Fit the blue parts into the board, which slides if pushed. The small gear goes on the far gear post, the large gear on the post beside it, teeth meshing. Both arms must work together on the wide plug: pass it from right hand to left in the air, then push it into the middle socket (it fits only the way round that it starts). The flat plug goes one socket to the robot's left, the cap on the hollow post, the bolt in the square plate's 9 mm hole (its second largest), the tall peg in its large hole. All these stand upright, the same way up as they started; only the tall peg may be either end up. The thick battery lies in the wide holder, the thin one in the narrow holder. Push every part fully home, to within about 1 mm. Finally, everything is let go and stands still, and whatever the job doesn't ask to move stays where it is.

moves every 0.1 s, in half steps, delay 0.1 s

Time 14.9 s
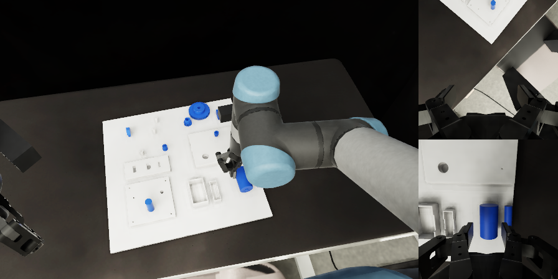C555 R521674348500600500597500524041 L433615293499600502579502439085

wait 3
R502504498
R502508496
R503520494
R503530492
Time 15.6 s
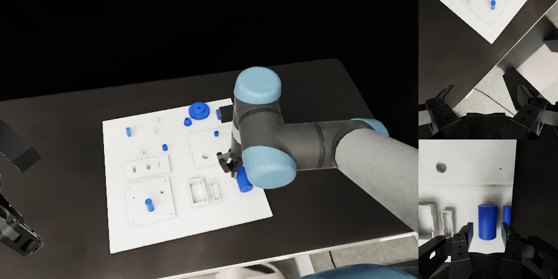C555 R522674348500600500597500524041 L433615293499600502579502439085

R503538492
R503544494
R500540498
R500536500
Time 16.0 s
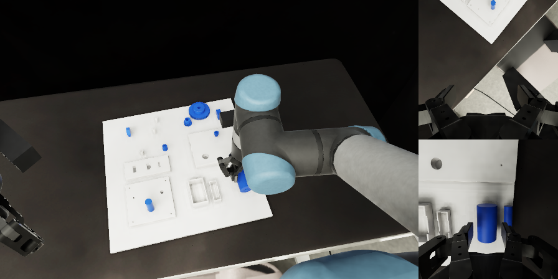C555 R522679347500600500597500524041 L433615293499600502579502439085

R498526504
R498516504
R498510504
R498504502
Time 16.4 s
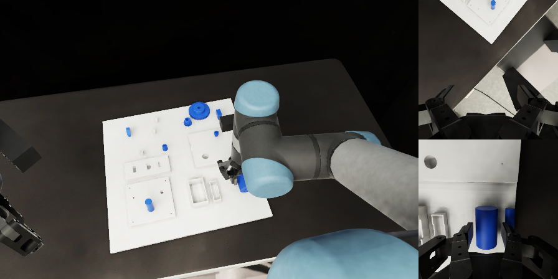C555 R522682348500600500597500524041 L433615293499600502579502439085

hold
hold
hold
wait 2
R498500502500500500460
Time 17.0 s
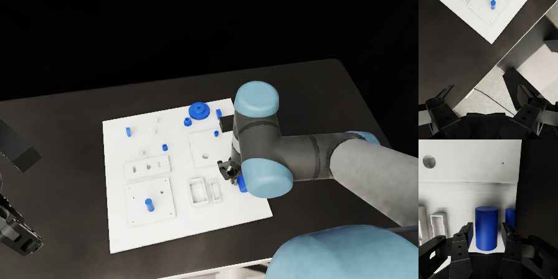C555 R522682348500600500597500524041 L433615293499600502579502439085

R498500502500500500460
R498500500500500500460
R500500500500500500460
R500500498498500500469
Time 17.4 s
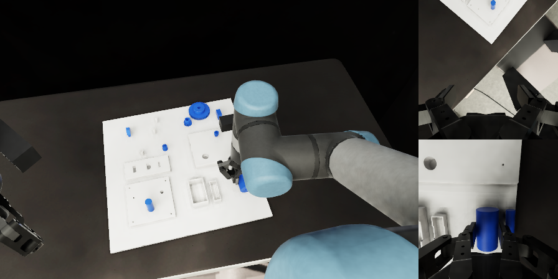C555 R522682348500600500597500524031 L433615293499600502579502439085

R500500498498500500469
R500488502500500500469
R497476506
R493456505
